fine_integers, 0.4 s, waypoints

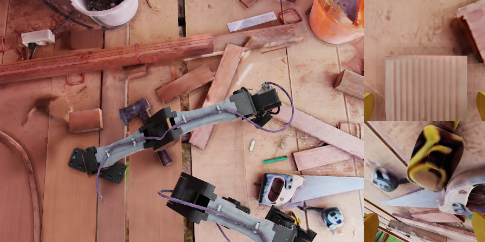R 38 -438 110, 32 -40 -86, 27 91 -32, 86. L 379 -231 36, 36 -21 -91, -48 -88 1, 93. Camera 32 -79 1097, 20 7 -98, 32 -95 0
3751,-43827,10986,2899,26956,-5303,8566,37881,-23075,3615,28636,-7334,6295,9266

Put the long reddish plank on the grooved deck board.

10732,-41905,11078,-6977,28499,-3932,8522,36899,-21233,13547,27875,-6519,7580,9300
